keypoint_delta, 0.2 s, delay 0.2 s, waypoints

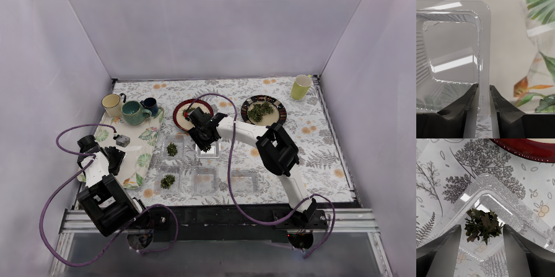R -38 906 514, -29 89 34, 76 0 65, 46. L -408 888 385, 2 90 43, 93 15 -34, 11. Camera 944, -2 86 51, 100 2 0

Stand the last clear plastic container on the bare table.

R545418524502499505496499498 L507433498492499503505501498
